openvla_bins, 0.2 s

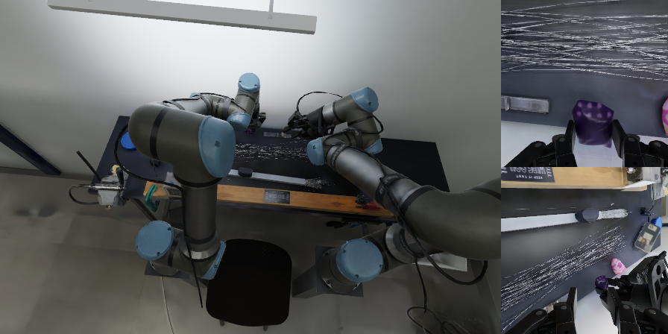R 149 -130 1011, -63 22 75, -73 -50 -47, 39. L -6 -182 1205, -2 36 93, -100 3 -3, 46. Camera 1028, 2 -49 -87

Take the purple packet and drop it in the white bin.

128 128 128 128 128 128 113 137 128 102 128 128 128 15
